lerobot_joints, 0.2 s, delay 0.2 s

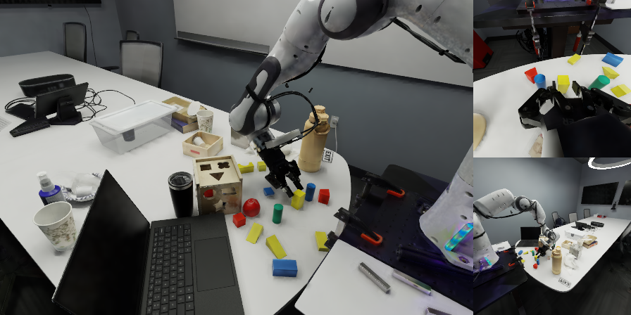R joints -4 62 -4 -91 4 99 -3, 395 -43 57, -80 12 -58, 15 99 1, 47. Camera 120 598 609, 54 -65 -54, -76 -65 2
{"j1.pos": -3.7, "j2.pos": 62.4, "j3.pos": -4.3, "j4.pos": -90.7, "j5.pos": 4.2, "j6.pos": 98.9, "j7.pos": -3.0, "grip.pos": 53}

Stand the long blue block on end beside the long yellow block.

{"j1.pos": 0.8, "j2.pos": 51.5, "j3.pos": -2.3, "j4.pos": -100.4, "j5.pos": -1.3, "j6.pos": 95.7, "j7.pos": -3.1, "grip.pos": 54}
